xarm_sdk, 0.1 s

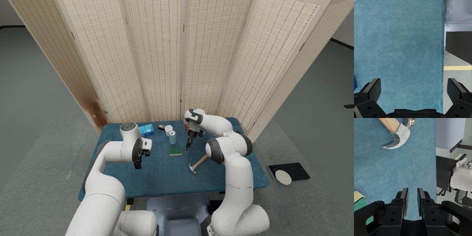R 494 -65 131, -69 36 -63, -63 12 77, 14. L 328 243 297, -2 0 -100, -100 2 2, 85. Camera -87 42 1128, 68 -3 -73, -4 -100 1
right.set_servo_cartesian([494.4, -65.0, 130.8, 129.3, 8.4, -110.7])
right.set_gripper_position(139)
left.set_servo_cartesian([327.7, 243.4, 296.7, 178.8, -0.2, -91.0])
left.set_gripper_position(849)

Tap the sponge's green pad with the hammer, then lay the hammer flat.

right.set_servo_cartesian([483.4, -75.6, 133.3, 139.2, 23.5, -86.7])
right.set_gripper_position(405)
